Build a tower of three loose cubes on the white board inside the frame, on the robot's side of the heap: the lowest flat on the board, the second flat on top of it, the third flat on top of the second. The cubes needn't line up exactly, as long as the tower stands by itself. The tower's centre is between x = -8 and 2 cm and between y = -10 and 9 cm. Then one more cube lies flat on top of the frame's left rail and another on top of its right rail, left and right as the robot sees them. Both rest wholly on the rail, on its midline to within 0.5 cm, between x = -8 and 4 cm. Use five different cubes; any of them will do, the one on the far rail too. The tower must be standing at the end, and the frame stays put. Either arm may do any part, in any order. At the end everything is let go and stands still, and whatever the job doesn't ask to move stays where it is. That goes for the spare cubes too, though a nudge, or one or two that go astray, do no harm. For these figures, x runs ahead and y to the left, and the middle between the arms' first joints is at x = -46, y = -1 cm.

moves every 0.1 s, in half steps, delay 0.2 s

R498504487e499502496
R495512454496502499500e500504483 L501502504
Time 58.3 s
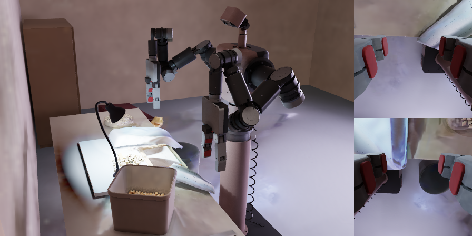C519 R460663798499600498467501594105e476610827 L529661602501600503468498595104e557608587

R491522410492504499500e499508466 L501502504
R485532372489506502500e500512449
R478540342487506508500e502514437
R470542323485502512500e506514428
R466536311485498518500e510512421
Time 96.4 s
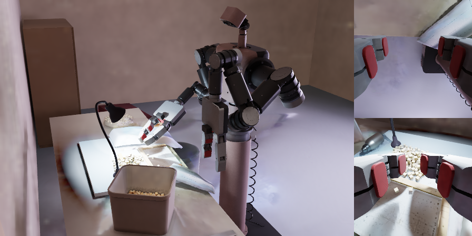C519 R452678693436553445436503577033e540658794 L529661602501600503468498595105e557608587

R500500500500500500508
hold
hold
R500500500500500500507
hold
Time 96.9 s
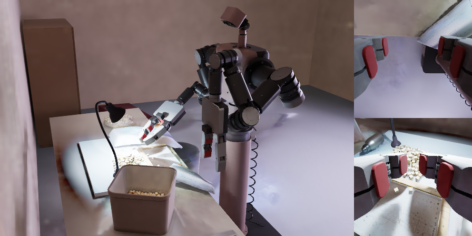C519 R452678693436553445436503577032e540658794 L529661602501600503468498595105e557608587

hold
R500500500500500500505
hold
hold
hold
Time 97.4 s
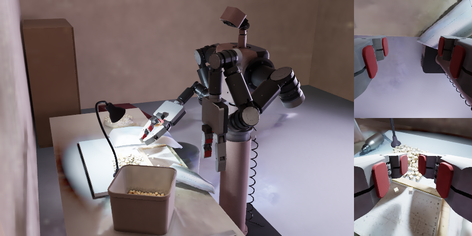C519 R452678693436553445436503577030e540658794 L529661602501600503468498595105e557608587

hold
R500500500500500500505
hold
hold
R500502500500500500507
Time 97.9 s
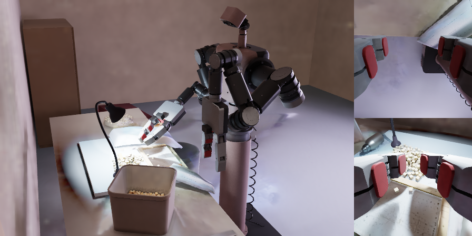C519 R452678693436553445436503577029e540658794 L529661602501600503468498595105e557608587

hold
hold
R500500500500500500508
hold
hold
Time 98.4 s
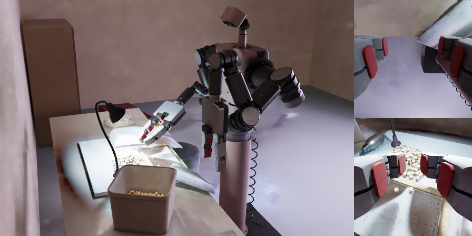C519 R452678693436553445436503577034e540658794 L529661602501600503468498595105e557608587

R500500500500500500508
hold
hold
R500500500500500500508
hold
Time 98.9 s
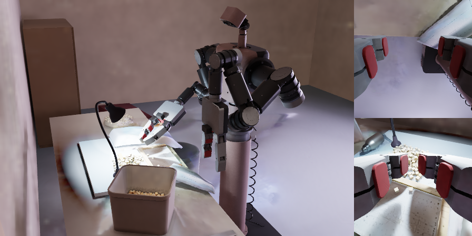C519 R452678693436553445436503577030e540658794 L529661602501600503468498595105e557608587

hold
R500500500500500500508
hold
hold
R500500500500500500508
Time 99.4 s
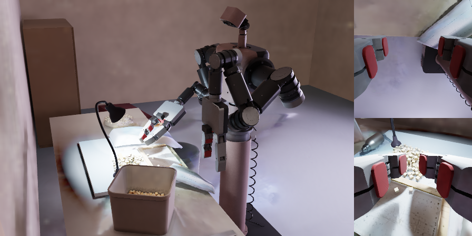C519 R452678693436553445436503577029e540658794 L529661602501600503468498595105e557608587

hold
hold
R500500500500500500506
hold
hold
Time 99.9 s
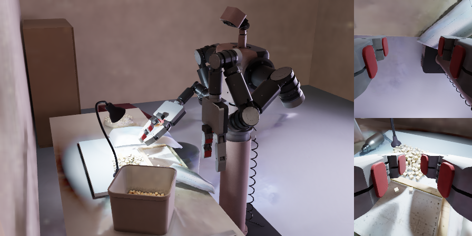C519 R452678693436553445436503577032e540658794 L529661602501600503468498595105e557608587

R500500500500500500505
hold
hold
R500500500500500500505
hold
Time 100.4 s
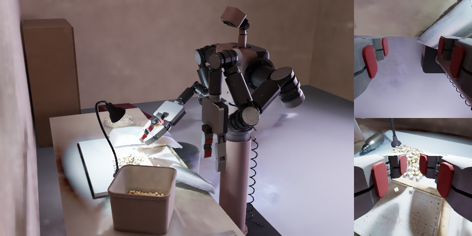C519 R452678693436553445436503577033e540658794 L529661602501600503468498595105e557608587

hold
hold
hold
hold
hold
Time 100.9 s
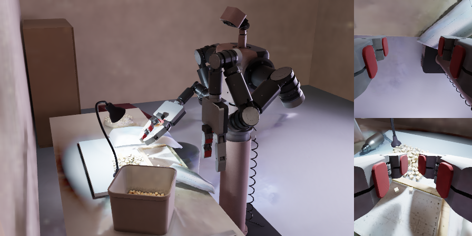C519 R452678693436553445436503577029e540658794 L529661602501600503468498595105e557608587

hold
R500500500500500500505
hold
hold
R501500498500500500505
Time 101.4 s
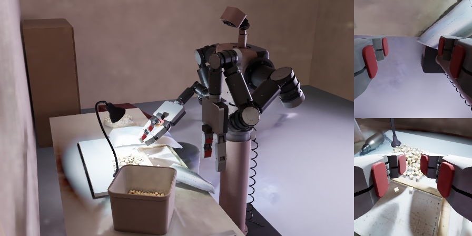C519 R452678693436553445436503577031e540658794 L529661602501600503468498595105e557608587

hold
hold
R500500500500500500505
hold
hold
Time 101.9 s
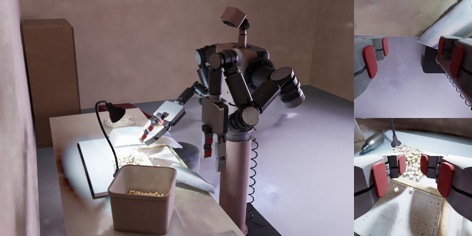C519 R452678693436553445436503577035e540658794 L529661602501600503468498595105e557608587

R500500500500500500505
hold
hold
R500500500500500500505
hold
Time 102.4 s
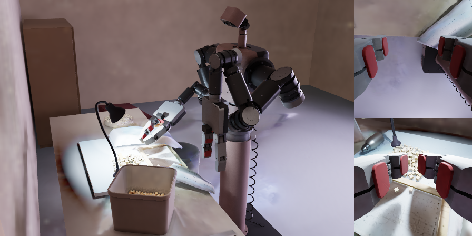C519 R452678693436553445436503577030e540658794 L529661602501600503468498595105e557608587

hold
R500500500500500500505
hold
hold
R500500500500500500507
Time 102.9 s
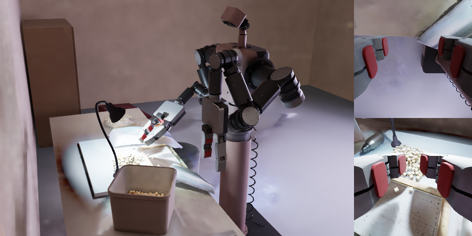C519 R452678693436553445436503577029e540658794 L529661602501600503468498595105e557608587

hold
hold
R500500500500500500508
hold
hold
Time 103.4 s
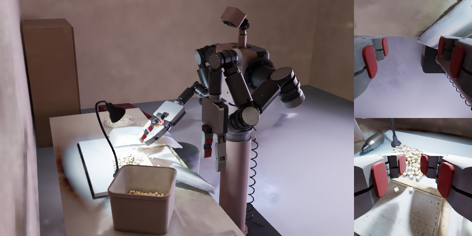C519 R452678693436553445436503577034e540658794 L529661602501600503468498595105e557608587

R500500500500500500509
hold
hold
R500500500500500500508
R500508494500496500500e491502508
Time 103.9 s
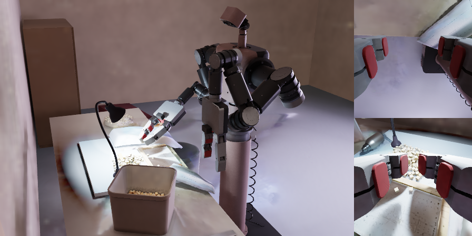C519 R452678693436553445436503577031e539658795 L529661602501600503468498595105e557608587

R494528479502486501500e464506524
R483546471504476501508e434508543
R463552479502474501500e413502557
R444542496500480500500e409494562
R437526510500488500508e420488553
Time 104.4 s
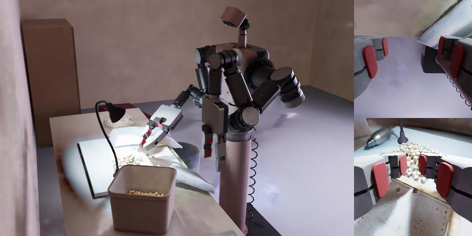C519 R451684688443553437427503568028e531659800 L529661602501600503468498595105e557608587

R451510513499494502500e448488535
R478502507e480494516
R495500502500500500505
hold
R500500500500500500505
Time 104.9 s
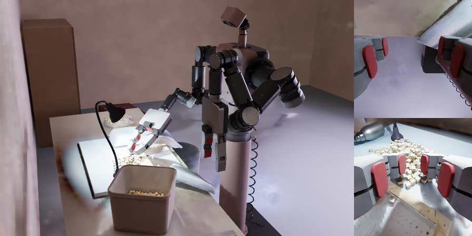C519 R440689689448553432422503562031e517657810 L529661602501600503468498595105e557608587

hold
hold
hold
hold
hold
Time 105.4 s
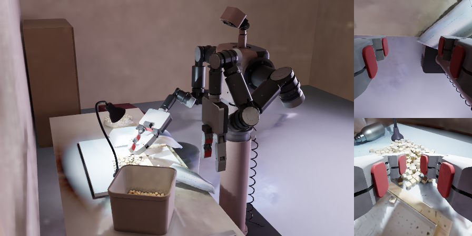C519 R440689689449553432422503562035e517657810 L529661602501600503468498595105e557608587

R500500500500500500505
hold
hold
R500500500500500500507
hold
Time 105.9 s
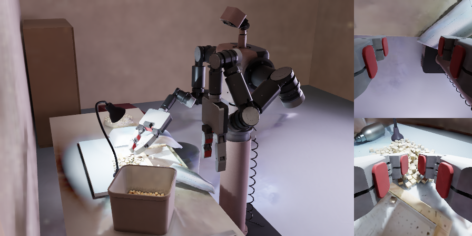C519 R440689689449553432422503562030e517657810 L529661602501600503468498595105e557608587

hold
R500500500500500500507
hold
hold
R500500500500500500508
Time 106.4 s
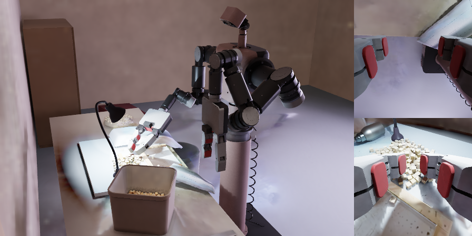C519 R440689689449553432422503562029e517657810 L529661602501600503468498595105e557608587

hold
hold
R500500500500500500509
hold
hold
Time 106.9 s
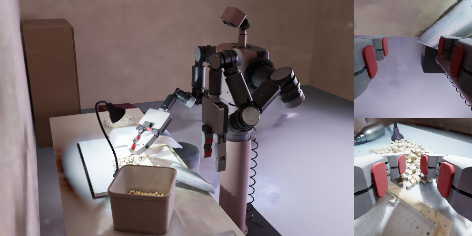C519 R440689689449553432422503562034e517657810 L529661602501600503468498595105e557608587

R500500500500500500508
hold
hold
R500500500500500500505
hold
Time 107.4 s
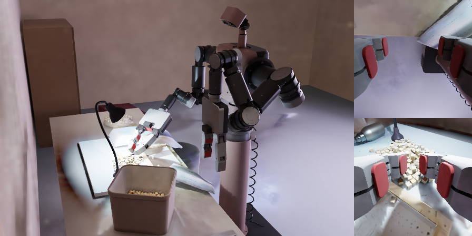C519 R440689689449553432422503562033e517657810 L529661602501600503468498595105e557608587

R500500500500500500506
hold
hold
R500500500500500500505
hold
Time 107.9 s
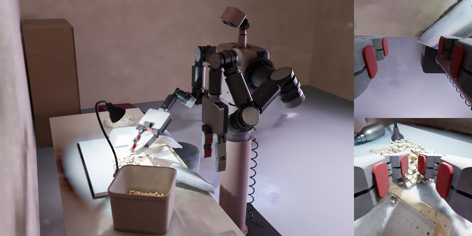C519 R440689689449553432422503562030e517657810 L529661602501600503468498595105e557608587

hold
R500500500500500500507
hold
hold
R500500500500500500507
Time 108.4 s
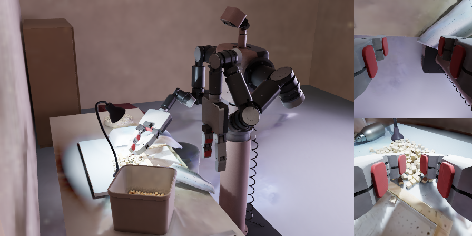C519 R440689689449553432422503562030e517657810 L529661602501600503468498595105e557608587

hold
hold
R500500500500500500508
hold
hold
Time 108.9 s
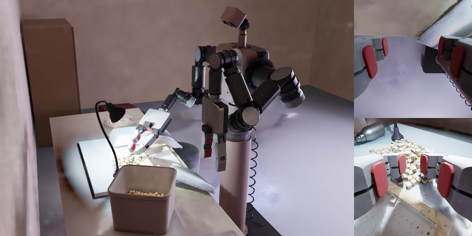C519 R440689689449553432422503562034e517657810 L529661602501600503468498595105e557608587

R501500498500500500508
hold
hold
R498500499500500500508
R498502499
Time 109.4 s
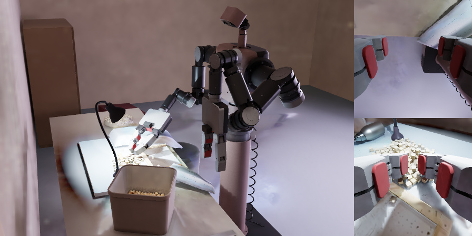C519 R440689689449553432422503562031e517657810 L529661602501600503468498595105e557608587

R496504499
R497504497500498500508
R499504497
R498502499e508502494
R496504499500500500508
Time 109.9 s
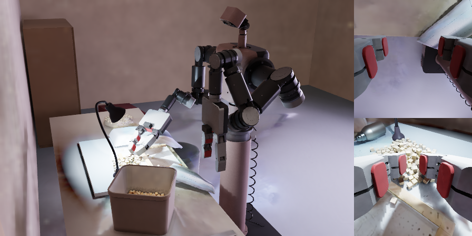C519 R440689688449553432421503561029e516657810 L529661602501600503468498595105e557608587

R497504497
R497504497
R496504499500500500508
R498504499
R499504497
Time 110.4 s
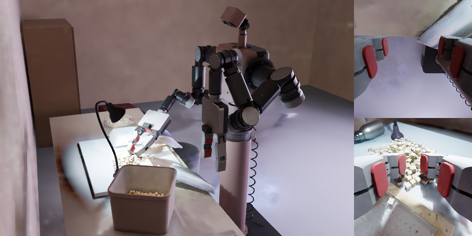C519 R439690688449553432421503561032e517657809 L529661602501600503468498595105e557608587

R496504499500500500507
R496504499
R499504497
R497504497500500500505
R496504499
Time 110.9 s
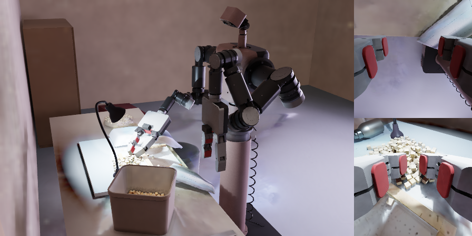C519 R439692687449553432421503561033e517657809 L529661602501600503468498595105e557608587

R496504499
R498504499
R498504499
R499504497500500500505
R499504497
